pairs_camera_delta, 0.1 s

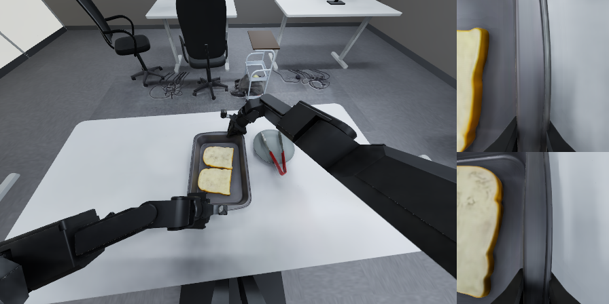R 3 -85 637, -57 53 62, -4 -78 63, 16. L -73 208 472, 32 33 89, 3 93 -35, 18. Base. Camera 562, 0 -49 -87

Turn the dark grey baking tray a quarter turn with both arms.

R: position x=+0 y=+0 z=+0 rotation rx=+0.1 ry=+0.0 rz=+0.0 grip=-16 | L: position x=+3 y=-3 z=+3 rotation rx=+0.3 ry=-0.1 rz=-0.7 grip=-18 | base forward=+0 left=+0 turn_left=+0.0
